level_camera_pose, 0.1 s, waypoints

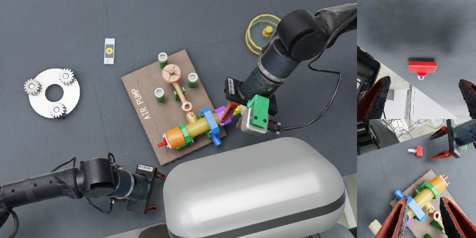R 112 792 142, -40 77 -49, -91 -32 24, 29. L -46 982 -9, 48 87 -11, 23 0 97, 67. Camera 1037, 0 98 17, 100 0 0
R528698286460577451409468524029 L489745248548587489523500597067

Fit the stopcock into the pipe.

R528698285459577451409467525030 L495756246562577486523500597068
